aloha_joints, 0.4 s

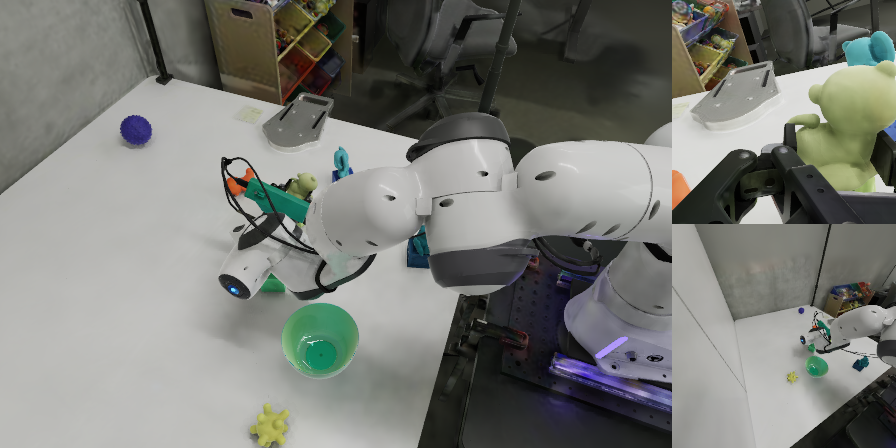R joints 31 76 -31 -76 -51 113 -25, 675 -143 114, 7 -98 -19, -96 -2 -27, 53. Camera 312 545 889, 24 -61 -76, -93 -36 0
[0.542, 1.335, -0.533, -1.326, -0.885, 1.967, -0.430, 0.60]

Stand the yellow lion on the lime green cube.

[0.511, 1.384, -0.531, -1.267, -0.893, 1.990, -0.463, 0.15]
